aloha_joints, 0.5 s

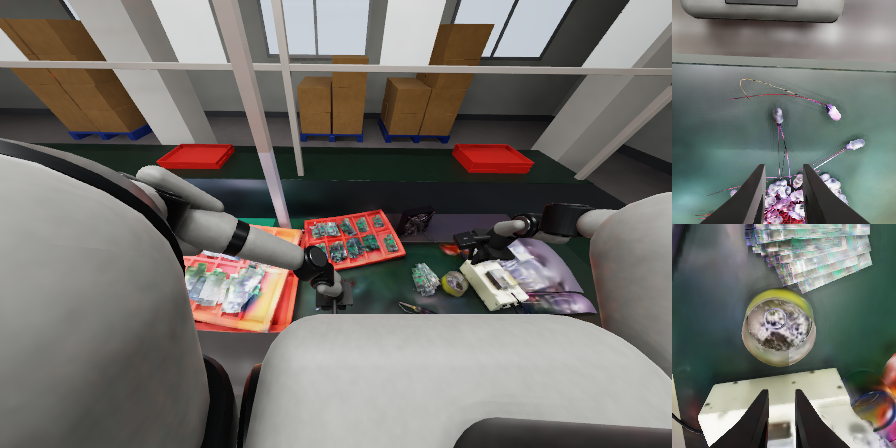R joints -33 92 -50 -115 -2 8 -56, 389 -373 173, 0 10 -100, 100 2 0, 14. L joints -63 34 -107 -105 -46 -5 -49, 289 61 64, -3 0 -100, -4 100 0, 20. Torso joints 660. Base. Camera 63 61 669, 70 -1 -72, 0 -100 1
[-1.106, 0.601, -1.874, -1.825, -0.795, -0.083, -0.858, 0.22, -0.571, 1.597, -0.876, -2.000, -0.029, 0.136, -0.974, 0.15, 0.660, 0.000, 0.000, 0.000]

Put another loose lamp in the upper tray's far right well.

[-1.037, 0.552, -1.880, -1.743, -0.832, -0.088, -0.835, 0.24, -0.571, 1.597, -0.876, -2.000, -0.029, 0.136, -0.974, 0.16, 0.660, 0.000, 0.000, -0.001]
